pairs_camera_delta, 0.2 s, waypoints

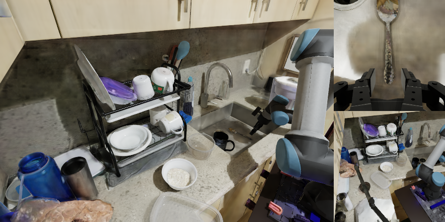R 600 142 1124, -22 72 66, 68 -37 63, 35. Camera 632, -1 -85 -52

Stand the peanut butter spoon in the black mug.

position x=+3 y=+6 z=+3 rotation rx=-0.3 ry=-0.3 rz=-2.3
